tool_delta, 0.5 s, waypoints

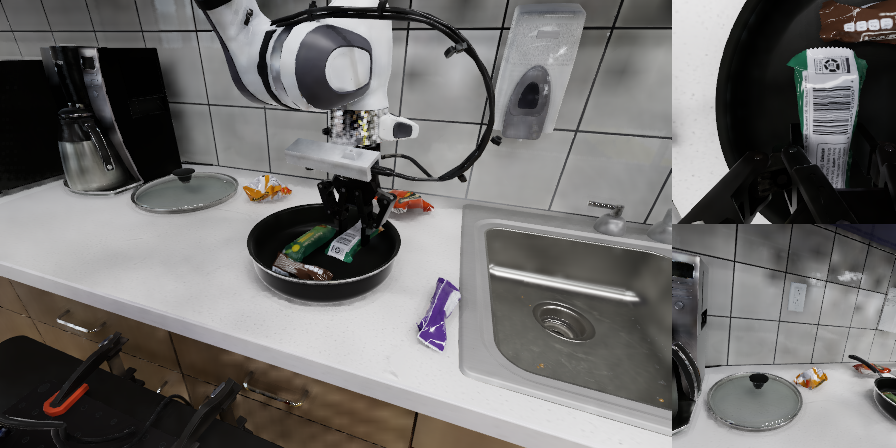R 35 287 496, 1 100 -1, -84 1 55, 40. Camera 362, 0 47 88, 100 -1 0

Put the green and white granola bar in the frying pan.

R488499538498501503460
